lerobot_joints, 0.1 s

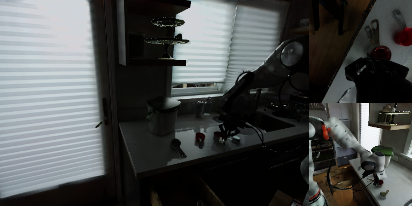R joints -22 10 -12 -132 12 147 33, 460 -296 44, 10 2 -99, 97 23 10, 5. Camera 54 616 537, 76 -59 -29, -61 -80 2
{"j1.pos": -22.0, "j2.pos": 10.4, "j3.pos": -11.7, "j4.pos": -131.8, "j5.pos": 11.6, "j6.pos": 146.5, "j7.pos": 33.2, "grip.pos": 6}

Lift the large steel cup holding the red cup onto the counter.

{"j1.pos": -23.0, "j2.pos": 12.5, "j3.pos": -10.5, "j4.pos": -130.9, "j5.pos": 15.4, "j6.pos": 148.2, "j7.pos": 29.6, "grip.pos": 0}
